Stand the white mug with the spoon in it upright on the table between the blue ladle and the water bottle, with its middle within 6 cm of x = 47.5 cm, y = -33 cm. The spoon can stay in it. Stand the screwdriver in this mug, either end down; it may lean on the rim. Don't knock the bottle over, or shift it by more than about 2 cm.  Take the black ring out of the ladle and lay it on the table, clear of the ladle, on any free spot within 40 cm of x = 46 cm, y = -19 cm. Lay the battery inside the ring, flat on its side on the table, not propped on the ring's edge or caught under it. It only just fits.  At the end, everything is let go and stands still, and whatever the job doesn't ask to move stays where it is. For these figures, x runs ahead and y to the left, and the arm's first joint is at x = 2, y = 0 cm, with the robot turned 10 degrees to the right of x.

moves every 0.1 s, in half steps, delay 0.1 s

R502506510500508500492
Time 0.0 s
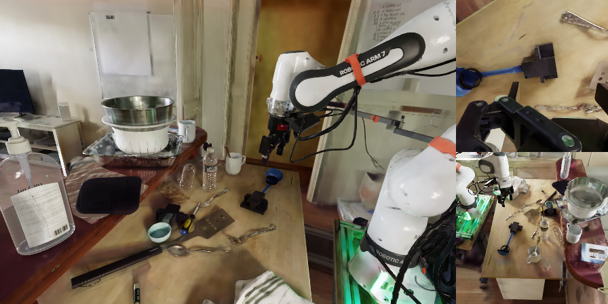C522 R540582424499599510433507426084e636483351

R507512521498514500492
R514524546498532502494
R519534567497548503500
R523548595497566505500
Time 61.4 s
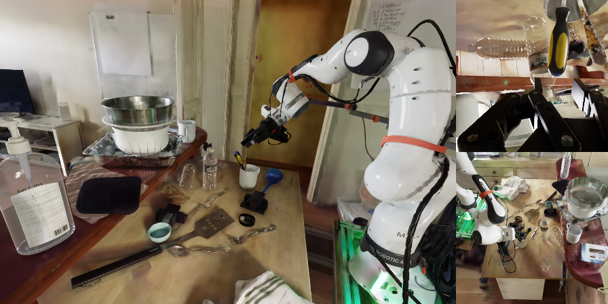C522 R522585483427555460538485409038e602492409

R537432502494496493500
R530454497494496493500
R523474495494496493500
R519488492494496493500
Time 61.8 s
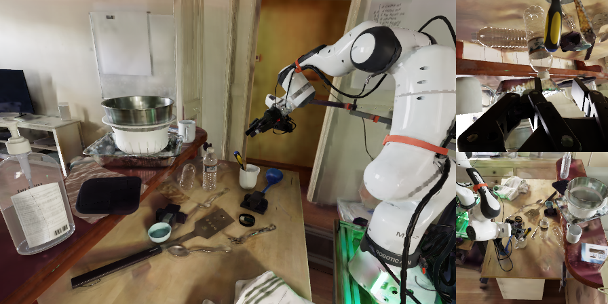C522 R525577485427556461538486409038e604490407

R516492490494496493500
R516494490494496493500
R516494490494496493500
R516494490494496493500
R513494495495496495500
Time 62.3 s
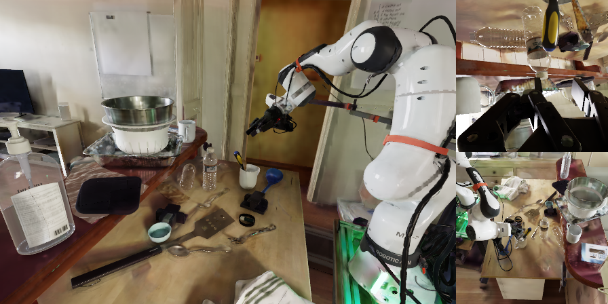C522 R526577484428556459539484409038e604490407

R510494498
R504496499
hold
hold
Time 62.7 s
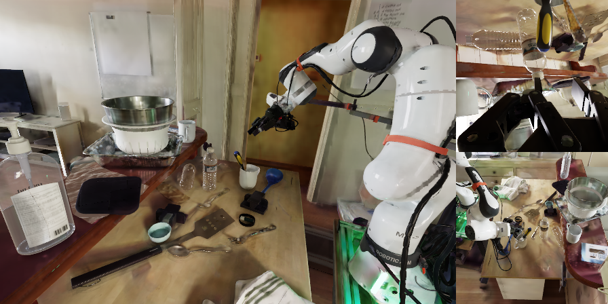C522 R527576484429557458540482410038e605490407

hold
hold
hold
hold
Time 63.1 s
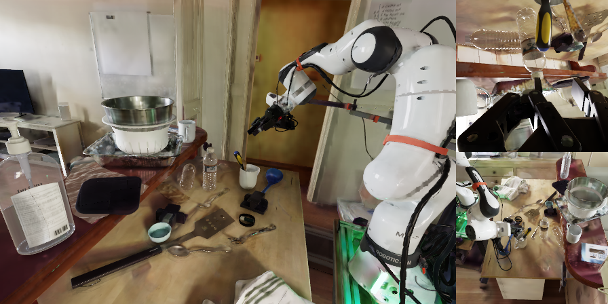C522 R527576483429557457540482410038e605490407

hold
hold
hold
hold
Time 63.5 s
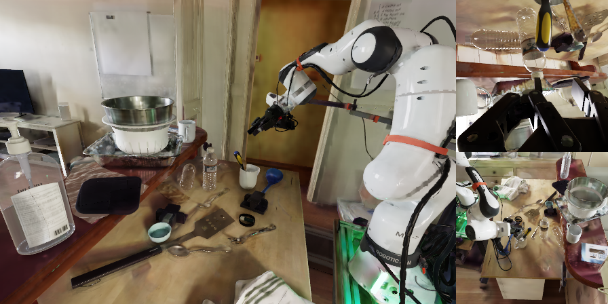C522 R527576483429557457540482410038e605490407

hold
hold
hold
hold
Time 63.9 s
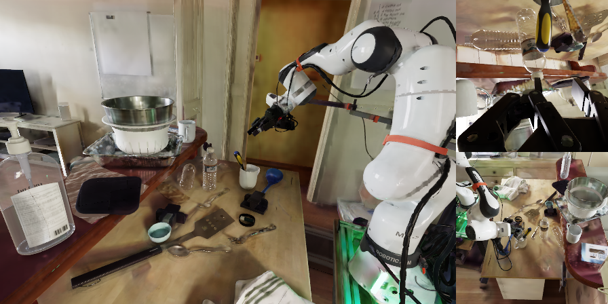C522 R527576483429556457540482410038e605490407

hold
hold
hold
hold
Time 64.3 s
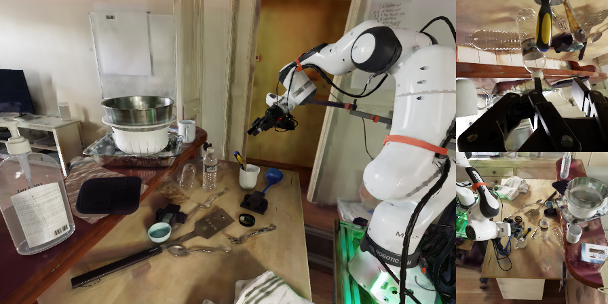C522 R527576483429556457540482410038e605490407

done
